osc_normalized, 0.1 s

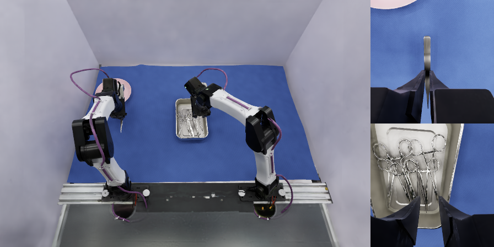R 360 -32 85, 39 4 -92, 12 -99 0, 32. L 363 363 64, 40 8 -91, 11 -99 -3, 9. Camera -176 54 952, 49 -2 -87, 0 -100 2

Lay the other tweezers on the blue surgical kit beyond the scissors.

[0.000, 0.000, 0.000, 0.000, 0.000, 0.000, 0.24, 0.006, 0.027, -0.004, 0.000, 0.000, -0.010, 1.00]
